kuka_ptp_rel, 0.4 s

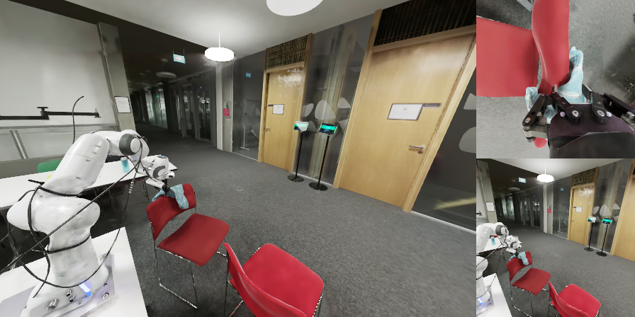R joints 42 41 6 -102 13 148 2, 440 515 766, -7 19 -98, -55 81 20, 62. Camera 160 -710 1439, 64 70 -30, 74 -67 2

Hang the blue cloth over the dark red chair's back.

PTP_REL {A1 0.67, A2 -0.07, A3 -0.67, A4 0.04, A5 0.86, A6 -0.12, A7 -0.49}
GRIP(25.0)
